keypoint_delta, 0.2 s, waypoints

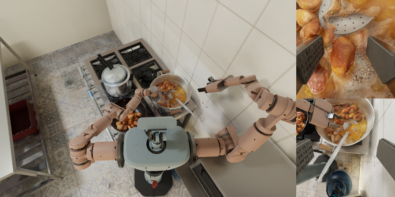R 367 925 629, -39 83 41, 81 10 58, 82. L 144 1305 792, 54 76 36, 31 22 -93, 55. Camera 1391, -1 86 51, 100 2 0

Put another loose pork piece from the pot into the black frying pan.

L500500500498499504501501496
